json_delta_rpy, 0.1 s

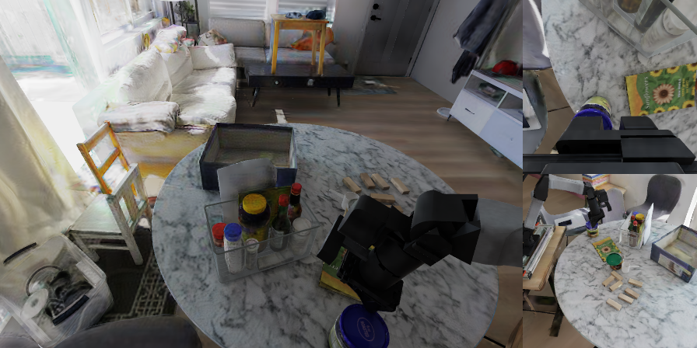R 394 137 99, 19 7 -98, 33 -95 -1, 3. Camera 370 455 587, 59 -51 -62, -63 -78 5

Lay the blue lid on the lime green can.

{"arm": {"position": {"x": -0.1, "y": -0.4, "z": -0.8}, "rotation": {"roll": 0.0, "pitch": -0.1, "yaw": 0.0}, "grip": 0.00}}
